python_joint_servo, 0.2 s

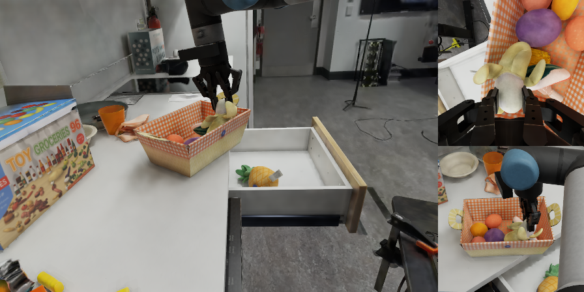R joints -206 -58 65 -88 -94 -115, 654 -195 320, -17 0 -98, 98 -2 -17, 28. Camera 379 456 557, 36 -81 -45, -92 -39 -4
arm.servo_j([-3.601, -1.018, 1.138, -1.532, -1.647, -2.003])
arm.gripper.move(0.028)

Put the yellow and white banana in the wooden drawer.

arm.servo_j([-3.632, -0.995, 0.918, -1.330, -1.629, -2.089])
arm.gripper.move(0.000)
